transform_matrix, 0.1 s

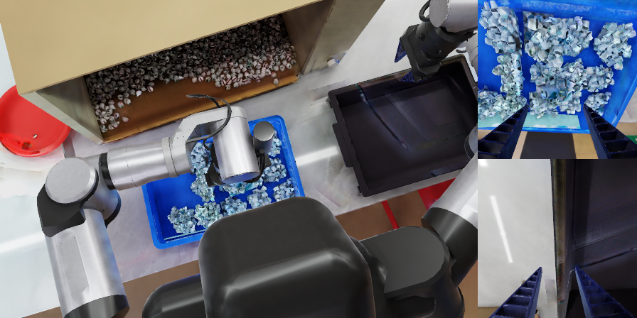R 394 -499 94, 0 1 -100, -100 1 0, 48. L 254 -35 111, -3 -1 -100, 5 -100 1, 79. Camera 134 1 1095, 16 -5 -99, -29 -96 0
right matrix: -0.012 -1.000 0.003 0.394 -1.000 0.012 0.007 -0.499 -0.007 -0.003 -1.000 0.094; gripper: 0.048
left matrix: 0.998 0.047 -0.035 0.254 0.047 -0.999 -0.013 -0.035 -0.035 0.012 -0.999 0.111; gripper: 0.079

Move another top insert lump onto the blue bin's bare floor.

right matrix: -0.013 -1.000 0.003 0.394 -1.000 0.013 0.006 -0.499 -0.006 -0.003 -1.000 0.094; gripper: 0.049
left matrix: 0.998 0.048 -0.036 0.254 0.047 -0.999 -0.016 -0.036 -0.036 0.014 -0.999 0.106; gripper: 0.078
